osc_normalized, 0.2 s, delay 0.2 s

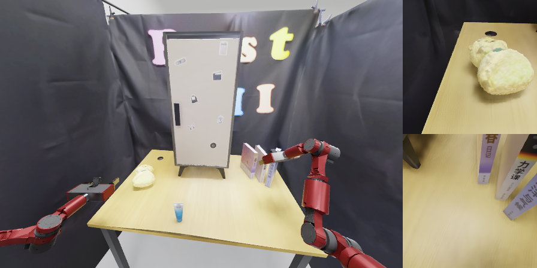R 753 -395 278, 65 16 -74, 24 -97 0, 92. L 652 503 221, 97 0 -26, 0 -100 0, 92. Base. Camera 82 2 755, 91 0 -41, 0 -100 1

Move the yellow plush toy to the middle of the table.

[0.000, 0.000, 0.000, 0.000, 0.000, 0.000, -0.99, 0.000, 0.000, 0.000, 0.000, 0.000, 0.000, -0.99, 0.062, 0.000, 0.000]
